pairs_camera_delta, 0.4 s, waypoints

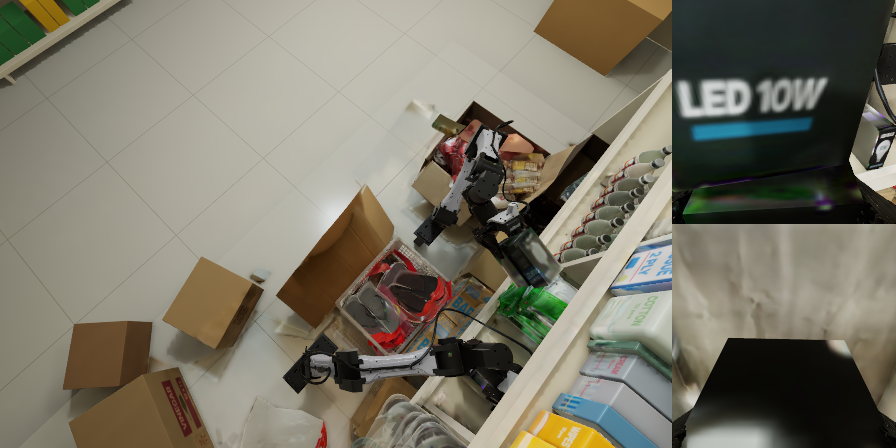R 464 438 809, 71 70 -9, -69 68 -22, 65. L 466 68 902, 49 86 -14, -87 47 -14, 60. Camera 1640, 0 -30 -95

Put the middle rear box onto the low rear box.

R: position x=+47 y=+45 z=-6 rotation rx=-0.4 ry=-0.7 rz=-1.2 grip=-4 | L: position x=+0 y=+0 z=+0 rotation rx=+0.2 ry=+0.0 rz=-0.7 grip=-5
